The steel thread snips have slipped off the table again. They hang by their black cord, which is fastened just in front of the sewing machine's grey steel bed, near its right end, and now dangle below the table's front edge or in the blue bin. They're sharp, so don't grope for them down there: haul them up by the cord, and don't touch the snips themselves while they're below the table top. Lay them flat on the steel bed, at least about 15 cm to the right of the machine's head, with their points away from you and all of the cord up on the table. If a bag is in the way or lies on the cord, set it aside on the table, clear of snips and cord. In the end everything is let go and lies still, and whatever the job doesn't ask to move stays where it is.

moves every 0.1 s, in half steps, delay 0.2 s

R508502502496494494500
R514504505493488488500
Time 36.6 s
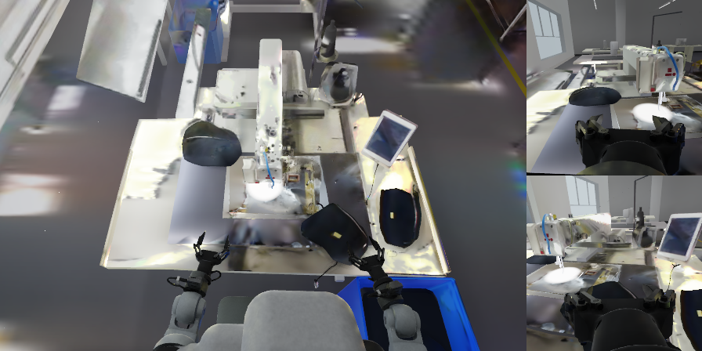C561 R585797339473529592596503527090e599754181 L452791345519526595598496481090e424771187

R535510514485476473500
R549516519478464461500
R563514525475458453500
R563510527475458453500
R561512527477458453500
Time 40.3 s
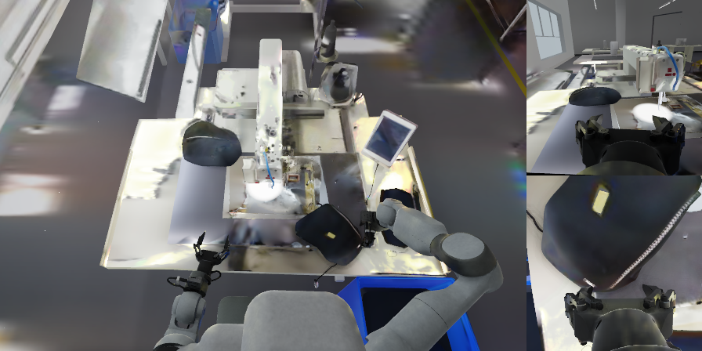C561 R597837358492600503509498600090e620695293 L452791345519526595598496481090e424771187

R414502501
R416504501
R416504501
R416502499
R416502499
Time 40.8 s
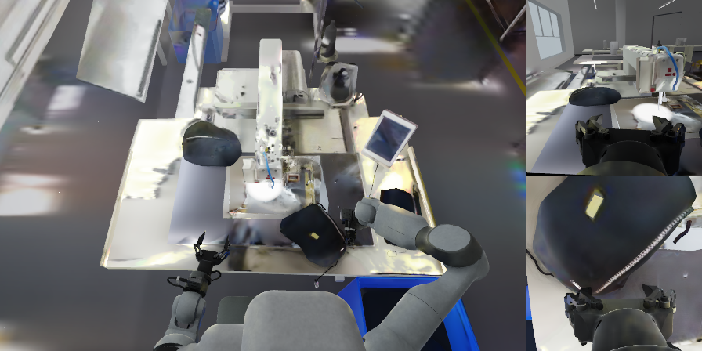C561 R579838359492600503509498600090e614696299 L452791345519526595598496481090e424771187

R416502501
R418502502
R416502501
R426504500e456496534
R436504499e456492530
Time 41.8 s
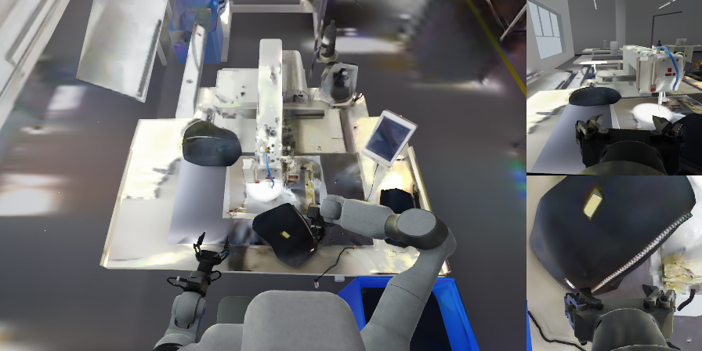C561 R551838361491600502508499600090e600697310 L452791345519526595598496481090e424771187

hold
R498498502
R498496502
R498498502
hold
hold
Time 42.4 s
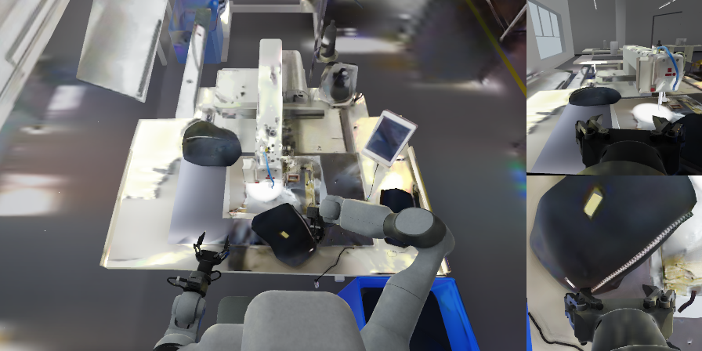C561 R551838361491600502508499600090e600696310 L452791345519526595598496481090e424771187

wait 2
R510488497
R520476495
R541454476504508504500
R556438459508514508500
R556446425513532519490e614460390
R543458404519546527490e630484355
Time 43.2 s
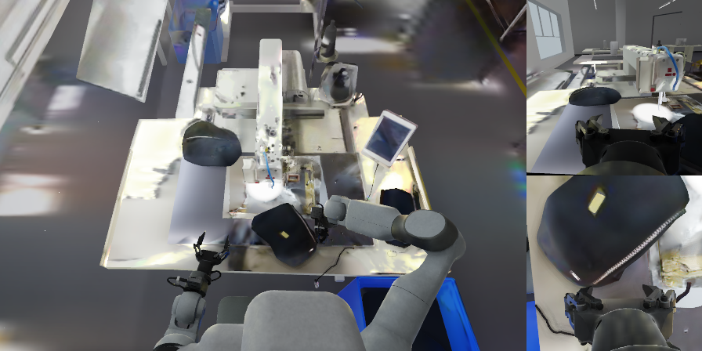C561 R557830357489599505511496599090e609693301 L452791345519526595598496481090e424771187

R537472378516550531485
R531476379518550533490
R522490381520552535486
R514500381520554537490
R507518378518556539485
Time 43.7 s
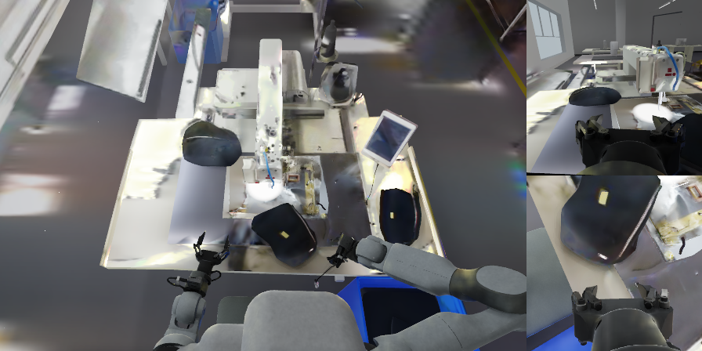C561 R566824332473591532550485585072e634696261 L452791345519526595598496481090e424771187

R502530382520558539489
R502556386516556535486
R500572392514552533491e450570347
R497592414509538525491e433596360
R493606438507532518495
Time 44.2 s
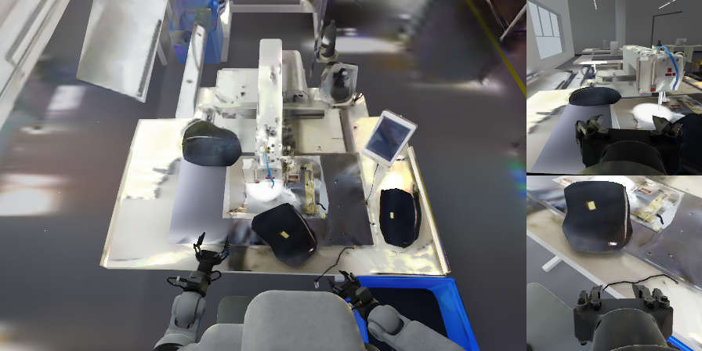C561 R566832307468572562585492553051e635718213 L452791345519526595598496481090e424771187

R492592466507524514495
R491580475505520510500e412588415
R495554488504512506500e418566423
R498536492502512506500
R504514500502506502500
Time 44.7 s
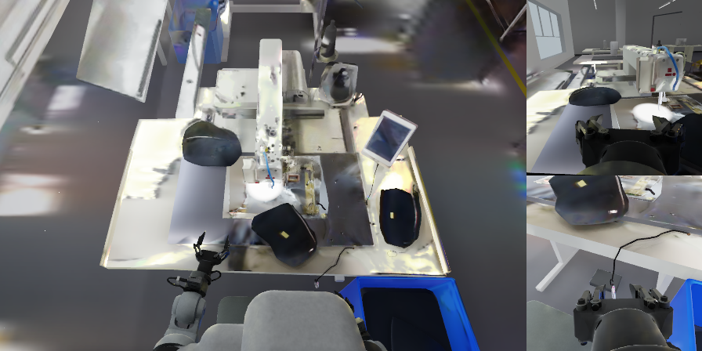C561 R564853296472565570593500537045e620736191 L452791345519526595598496481090e424771187

R500506500e483510485
Re487506487
hold
R502504496
R502504496
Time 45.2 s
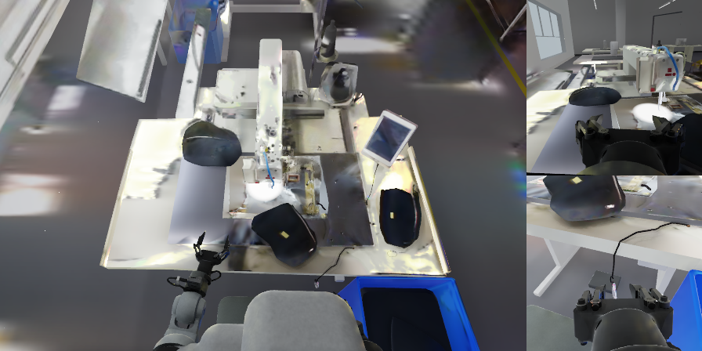C561 R564854297473564572594501535045e614741185 L452791345519526595598496481090e424771187

R500502496
hold
hold
hold
hold
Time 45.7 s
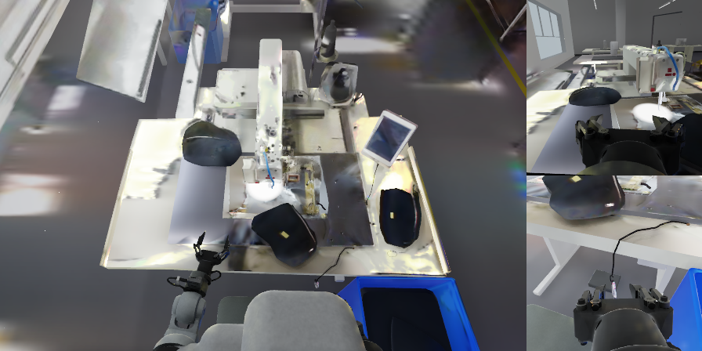C561 R564854296473564572594501535045e611743185 L452791345519526595598496481090e424771187

R493506514500504500500
R487512527
R473520557502510502489e429574484
R466528578502514500489e401600487
R466530582502516504487
R470528576504510504493
R483530559502504500493e433564514
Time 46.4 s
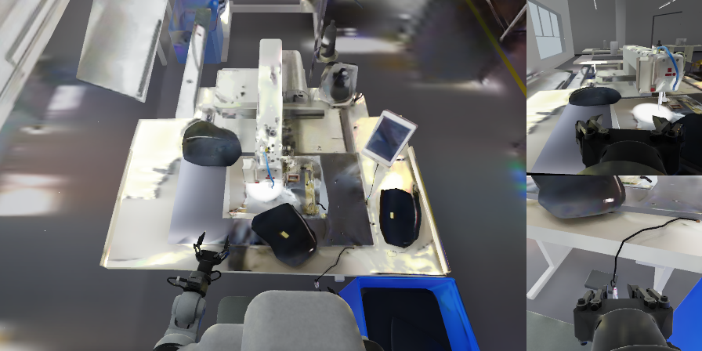C561 R558861307478565573596501528034e600755184 L452791345519526595598496481090e424771187

R488528545e430554506
R496518532
R499510522
R499504512502500500472e470514498
R500502508502500500472e472510495
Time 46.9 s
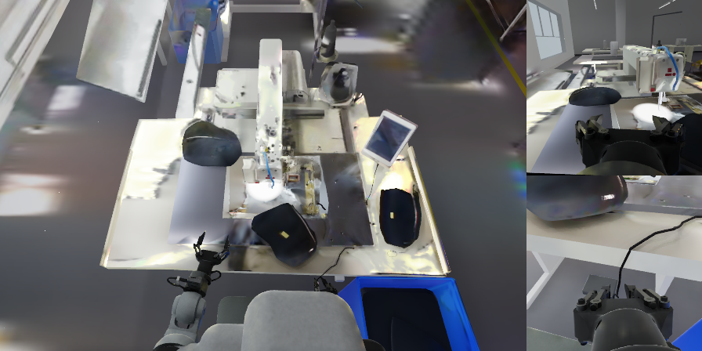C561 R556867316480565573597501526027e588767186 L452791345519526595598496481090e424771187

R502502504500502502482
hold
hold
hold
hold
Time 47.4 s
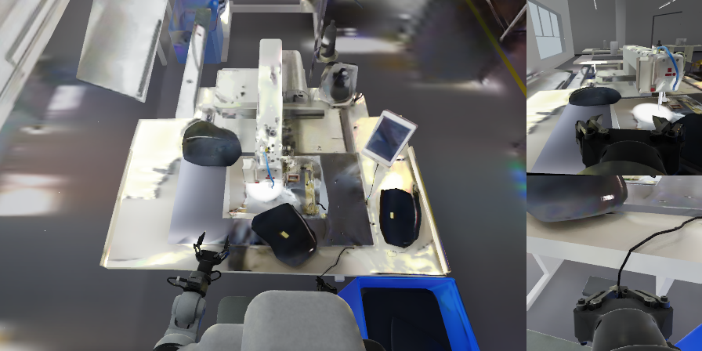C561 R555867317479564574596501526003e585767185 L452791345519526595598496481090e424771187

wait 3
R501488490
R499474480
R500438464500500498498e479462445
R502408456498498496498e480444431
R506388468496494492498
R509380486495486486498
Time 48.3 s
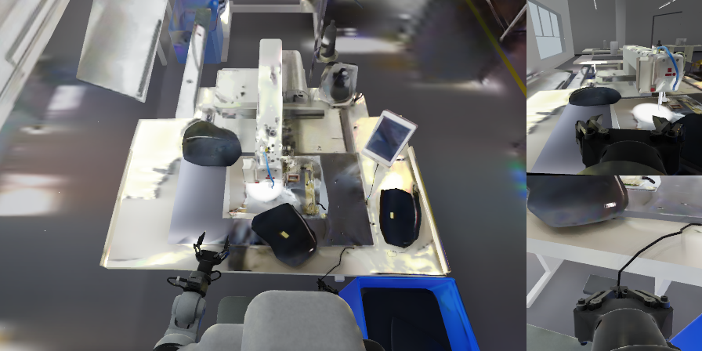C561 R556857311480566572596500527003e586762181 L452791345519526595598496481090e424771187

R512374503497482484498
R512372507497482484498e546458494
R516374509495472480498e573454514
R519372515497462478498
R525378523499454474498
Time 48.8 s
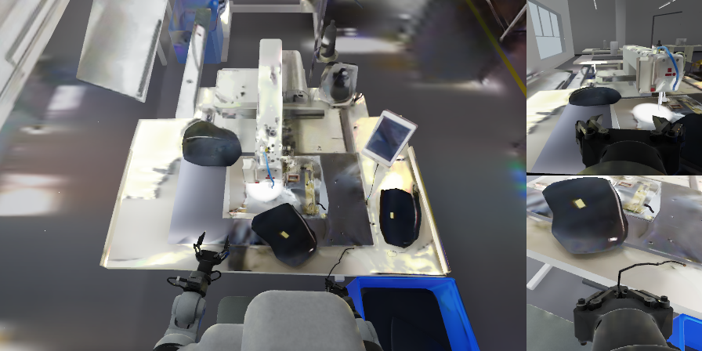C561 R561830309480574564591489541003e597749177 L452791345519526595598496481090e424771187

R529384528499452474497
R536410538504448468497e629404593
R541432548510444460497e617396598
R543460550510440456497
R549474555510442458497
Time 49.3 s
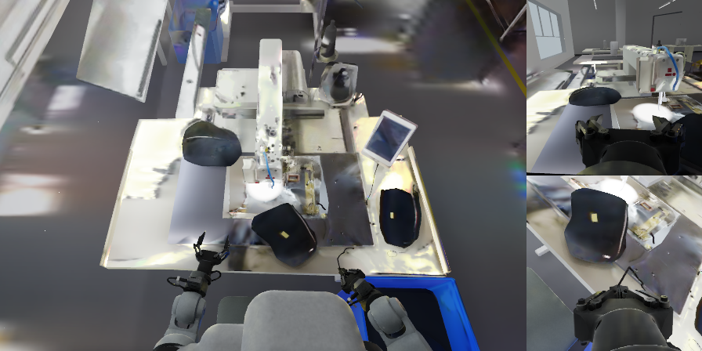C561 R570807317476580554562469573003e622733192 L452791345519526595598496481090e424771187

R555480559510444458498
R557480559510446458498
R542486544508460468498
R526490529505476480498
R509496513502488492498
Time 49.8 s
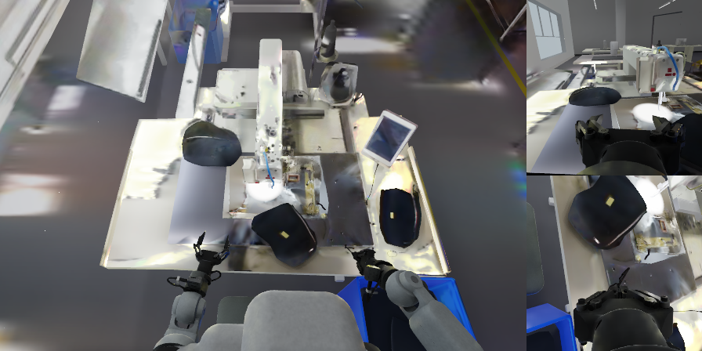C561 R583801332480584551510450586003e635718209 L452791345519526595598496481090e424771187

R502498504
hold
hold
hold
hold
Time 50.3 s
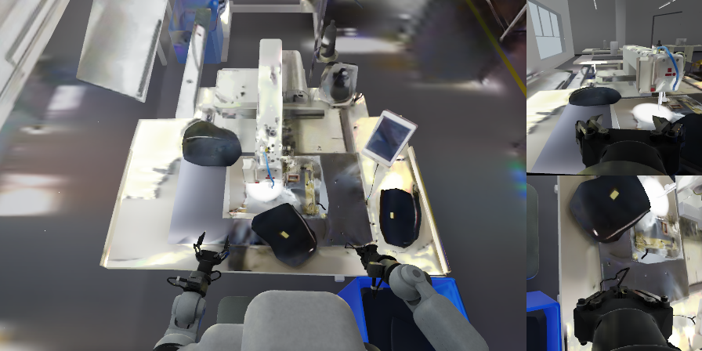C561 R584800333480584551504449586003e637715215 L452791345519526595598496481090e424771187

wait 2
R500502508498494494498
R503504516497488488498
R514510539496472470498
R521514559494458458498
R518516569493452452498
R520516569491452451498
R517518565491452451498
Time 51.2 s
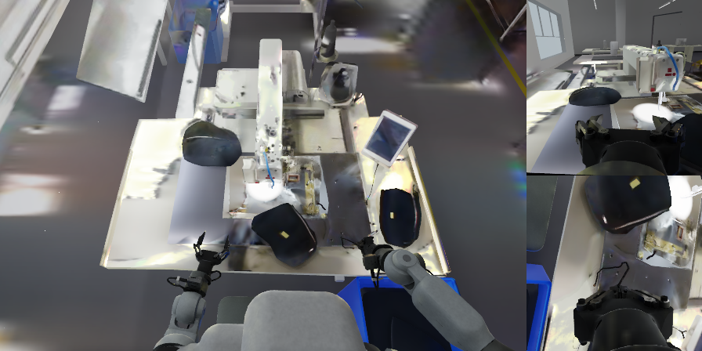C561 R587803343491590543469456585003e639708234 L452791345519526595598496481090e424771187

R518520567491452451498
R513526565491452451498
R514528567491454449498
R510536573491454449498
R508542581491452451498
